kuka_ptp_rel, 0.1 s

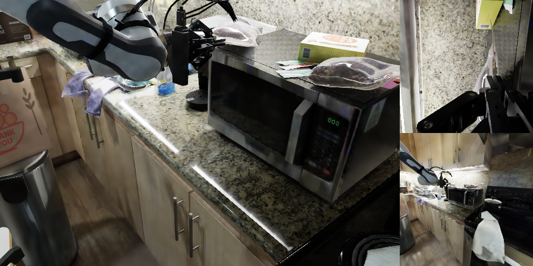R joints 27 14 -5 -106 -143 147 59, 754 261 343, 100 5 -4, -4 -3 -100, 6. Camera 308 -470 605, 39 75 -54, 88 -47 0

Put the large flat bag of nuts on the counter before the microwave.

PTP_REL {A1 0.02, A2 -0.65, A3 0.06, A4 -0.64, A5 -0.27, A6 -0.19, A7 0.24}
GRIP(0.1)
